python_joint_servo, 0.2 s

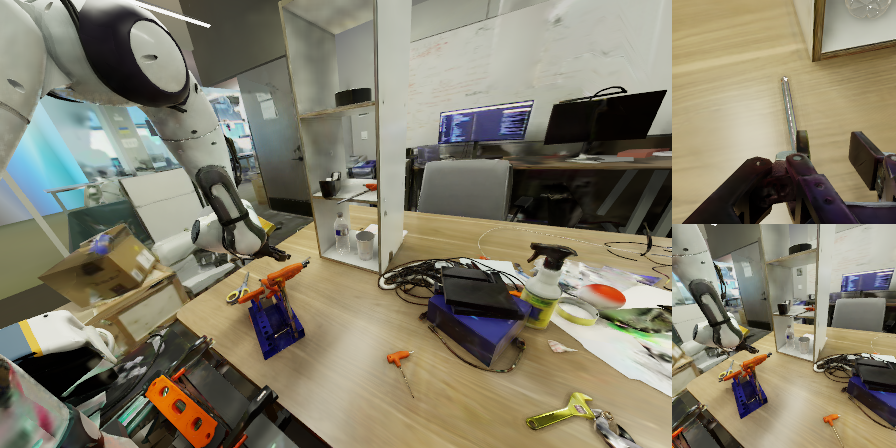R joints 12 38 14 -121 -132 144 -24, 585 241 113, 75 -4 -66, -14 -99 -10, 30. Camera 146 -367 552, 72 55 -42, 56 -82 -10
arm.servo_j([0.202, 0.662, 0.252, -2.108, -2.311, 2.516, -0.414])
arm.gripper.move(0.030)

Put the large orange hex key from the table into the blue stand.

arm.servo_j([0.248, 0.750, 0.231, -2.045, -2.383, 2.479, -0.490])
